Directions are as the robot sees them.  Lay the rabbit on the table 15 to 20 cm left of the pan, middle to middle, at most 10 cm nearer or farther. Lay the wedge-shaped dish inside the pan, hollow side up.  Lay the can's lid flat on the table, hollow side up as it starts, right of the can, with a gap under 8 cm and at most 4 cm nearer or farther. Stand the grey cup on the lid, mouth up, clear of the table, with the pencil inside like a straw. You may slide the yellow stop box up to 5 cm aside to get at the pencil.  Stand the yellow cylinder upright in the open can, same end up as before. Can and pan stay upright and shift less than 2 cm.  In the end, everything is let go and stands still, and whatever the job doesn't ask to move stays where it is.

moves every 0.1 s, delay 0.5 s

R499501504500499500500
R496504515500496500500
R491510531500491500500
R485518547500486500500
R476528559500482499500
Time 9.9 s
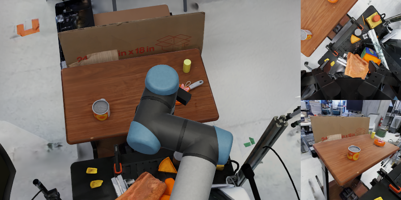C562 R505759358498600500580502440085

R466538567500480499500
R455548570500478499500
R445558569499477500500
R436568563499476499500
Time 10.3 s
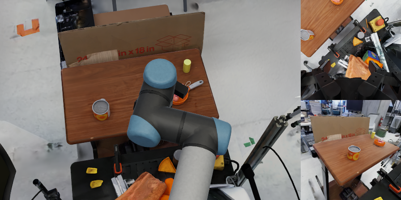C562 R503762368498600501585502448085

R431574554499477499500
R430577542500478499500
R434574531500480500500
R442566520500483500500
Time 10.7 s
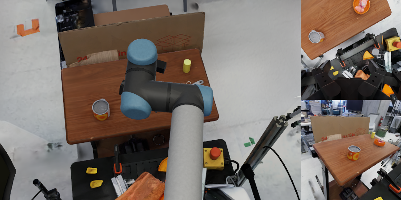C562 R489778394499600500596501472085

R455552511500488500500
R471534504499492499500
R487516500499496499500
R496505499
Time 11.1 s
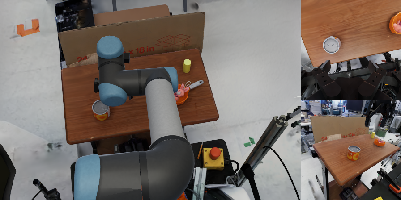C562 R465805413500600500600500500085

R500502499
R500502499
R500501498
hold
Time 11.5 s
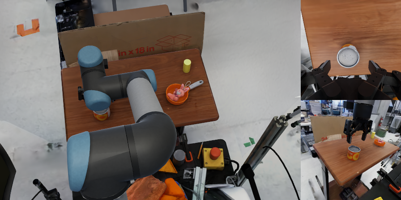C562 R452819417500600500599500512085

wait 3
R500504499500500500495
R500507500500500500495
R500509500
R500508500
R500508499
R499507500
R499507500
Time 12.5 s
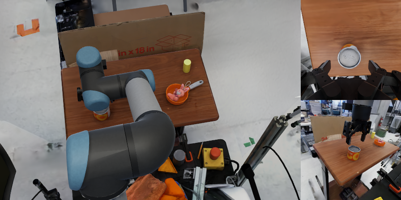C562 R452820416500600500599500512080

R500506500
R500506500
R500505500
R500505500
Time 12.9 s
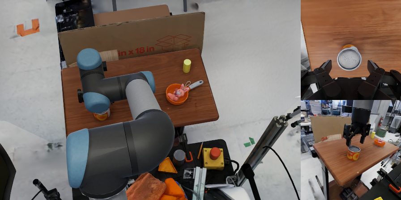C562 R452822416500600500599500512080

R500505500
R500505500
R500504500
R500504500
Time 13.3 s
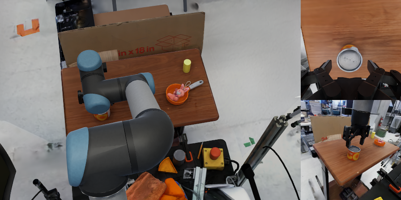C562 R452824416500600500599500512080

R500504500
R500504500
R500504500
R500504500
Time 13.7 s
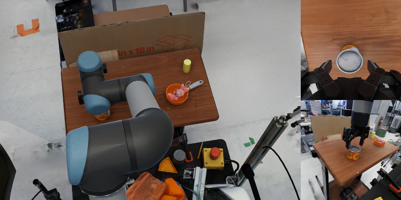C562 R452825416500600500599500512080

R500504499
R500504499
R500504500
R500503500
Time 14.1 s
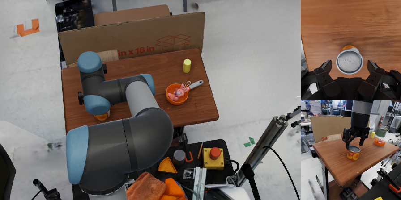C562 R452826416500600500599500512080

R500502500
hold
hold
hold
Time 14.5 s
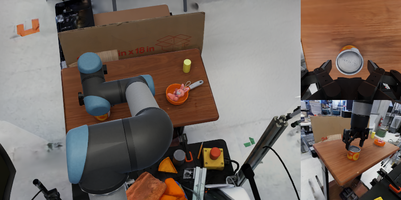C562 R452827416500600500599500512080

R500500500500501500480
R500500500500501500480
R500500500500500500482
R500499500
R500498500500500500484
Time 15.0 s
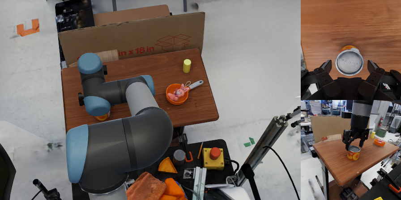C562 R452828416500600500599500512080

R500498500500500500484
R500497500500500500484
hold
hold
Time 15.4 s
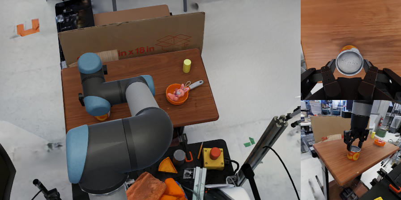C562 R452827416500600500599500512062

hold
hold
hold
hold
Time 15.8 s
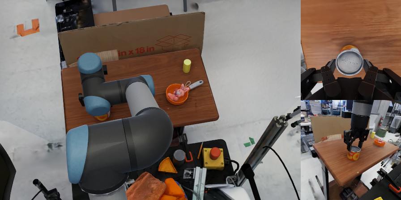C562 R452827416500600499599500512062

R500493500
R500488500
R502483501
R503482501
R512480503
R521479506
R531477509
R534475510
R523483506
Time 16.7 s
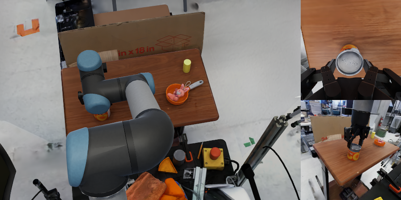C562 R453822416500600499599500512062

R511493503
hold
hold
R511516505
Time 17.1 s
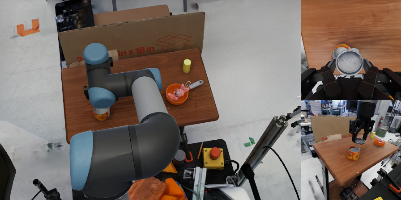C562 R462814418500600499599500512062

R533551513
R552581515
R549576510
R527542503
R509513500
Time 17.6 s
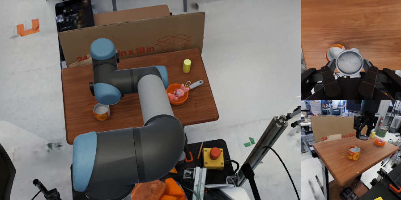C562 R465813419500600500599500512062

R502502498
R501502498
R501502499
R501502499
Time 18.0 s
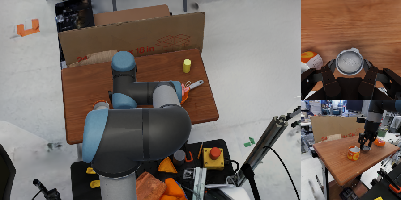C562 R480836422500600500599500512062

hold
hold
hold
hold
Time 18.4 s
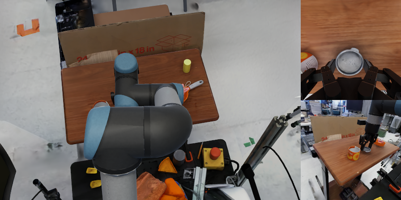C562 R480837422500600500599500512062

R500501500
R500502500
R500503500
R500503500
R500503500
R500503500
R500504500
R500504499
R500504499
R500502499
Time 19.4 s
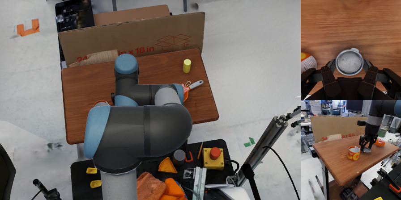C562 R480838422500600500599500512062

hold
hold
hold
hold
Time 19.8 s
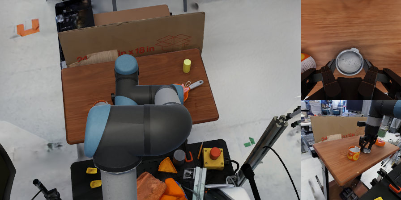C562 R480839422500600500599500512062

R500500500500500500516
R500500500500500500516
R500500500500500500516
R500500500500500500508
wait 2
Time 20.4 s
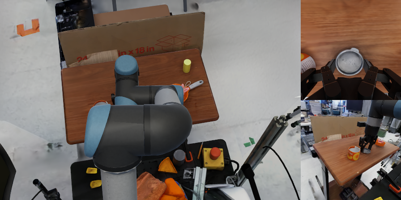C562 R480839422500600500599500512062

hold
hold
hold
hold
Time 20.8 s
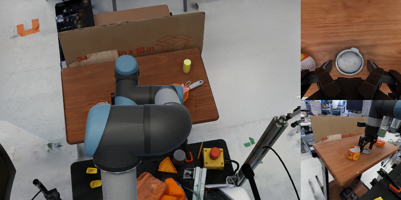C562 R480839422500600500599500512078

hold
R500495500
R500489500
R501485499
R502484499
R503487499
R503491498
R502495499
R501497499
R500498500
R500498501
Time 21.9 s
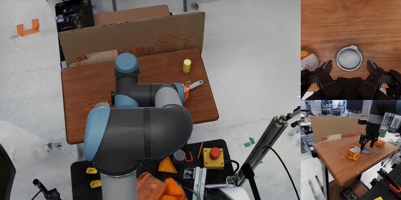C562 R481835421500600499599500512078

R500497501
R500497501
hold
hold
